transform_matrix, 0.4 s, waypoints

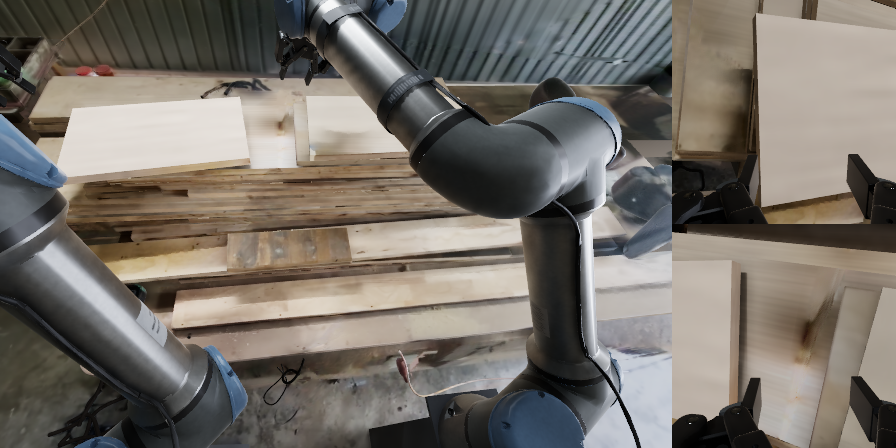R 765 27 397, 8 36 -93, 21 -92 -33, 61. L 655 580 413, 20 -31 -93, 13 -93 34, 62. Camera 25 43 849, 55 -13 -82, -10 -99 9
right matrix: 0.974 0.211 0.083 0.765 0.169 -0.919 0.355 0.027 0.151 -0.332 -0.931 0.397; gripper: 0.061
left matrix: 0.971 0.133 0.198 0.655 0.191 -0.931 -0.311 0.580 0.143 0.340 -0.929 0.413; gripper: 0.062

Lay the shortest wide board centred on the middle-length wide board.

right matrix: 0.969 0.236 0.075 0.711 0.194 -0.910 0.366 0.161 0.155 -0.340 -0.928 0.415; gripper: 0.062
left matrix: 0.971 0.133 0.200 0.655 0.191 -0.931 -0.311 0.580 0.145 0.340 -0.929 0.413
